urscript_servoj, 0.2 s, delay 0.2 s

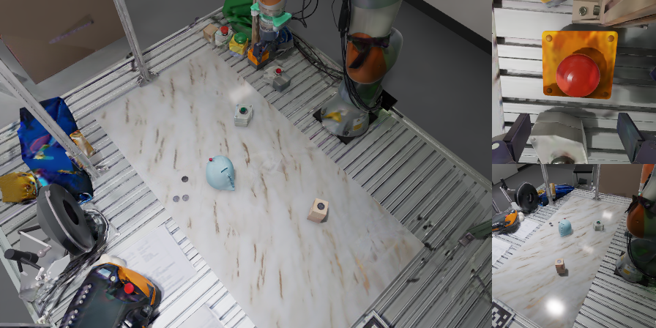R joints -80 20 0 -117 0 42 7, 72 -407 74, 0 -1 -100, -100 -8 0, 87. Camera 842 320 1121, -31 -33 -89, -76 65 2
servoj([-1.3924, 0.3544, -0.0015, -2.0479, -0.0066, 0.7247, 0.1179])
rq_move(2)

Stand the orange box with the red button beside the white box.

servoj([-1.4030, 0.3632, -0.0017, -2.0487, -0.0067, 0.7140, 0.1168])
rq_move(0)
